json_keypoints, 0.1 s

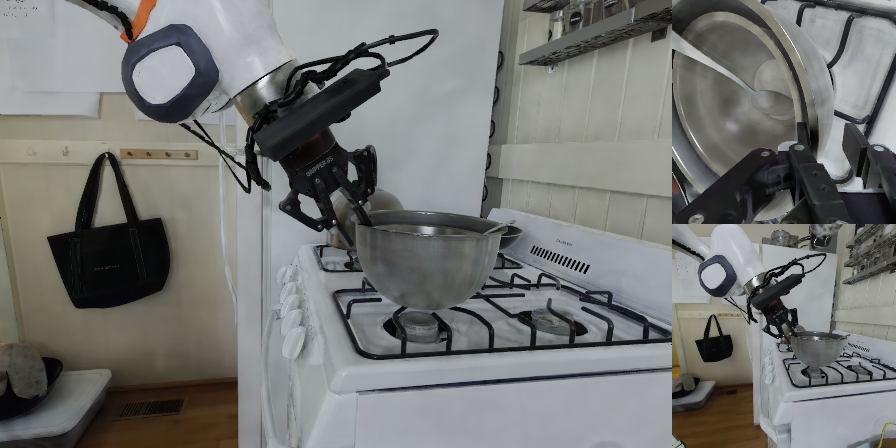R 342 -467 157, 42 -38 -83, -61 55 -56, 30. Camera -108 -661 251, 88 44 -17, 45 -89 4
{"arm": {"points": [292.4, -421.1, 255.7, 357.6, -480.7, 170.8, 326.9, -453.0, 142.5]}}

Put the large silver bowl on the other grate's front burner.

{"arm": {"points": [289.0, -420.2, 287.4, 352.2, -476.0, 198.5, 320.4, -447.2, 172.1]}}
